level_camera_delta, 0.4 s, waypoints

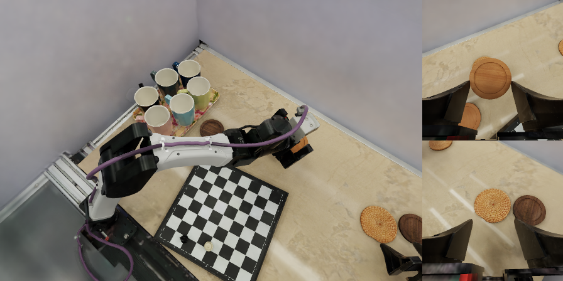R 521 698 -2, -4 40 92, 100 0 4, 88. L 236 638 289, 80 45 40, 44 1 -90, 87. Camera 762, -1 91 42, 100 1 0

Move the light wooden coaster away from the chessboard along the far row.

R500500500500500500501 L605551420501515496482
